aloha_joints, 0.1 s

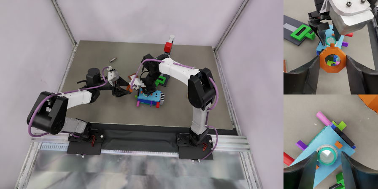R joints 40 111 89 -63 -30 -84, 258 -16 97, -28 44 -85, 82 58 3, 45. L joints -16 76 24 38 65 10, 241 80 159, 14 -99 -10, -99 -14 4, 49. Camera -192 -1 869, 49 1 -87, 4 -100 2
[-0.277, 1.319, 0.427, 0.658, 1.139, 0.178, 0.56, 0.703, 1.932, 1.551, -1.097, -0.522, -1.473, 0.51]

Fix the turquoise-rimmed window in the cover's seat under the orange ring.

[-0.277, 1.319, 0.427, 0.658, 1.139, 0.178, 0.39, 0.699, 1.955, 1.618, -1.180, -0.532, -1.498, 0.57]
